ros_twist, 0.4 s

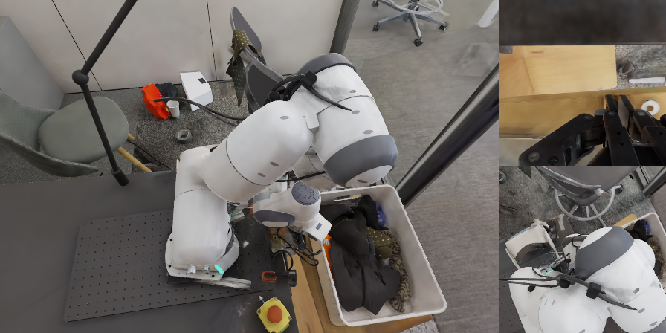R 274 52 51, 7 1 -100, -4 100 1, 10. Camera 76 -287 1028, 5 56 -83, 100 -9 0

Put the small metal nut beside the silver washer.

twist: {linear: {x: -0.002, y: -0.001, z: -0.001}, angular: {x: -0.01, y: 0.00, z: 0.00}}
gripper: {position: 0.021}
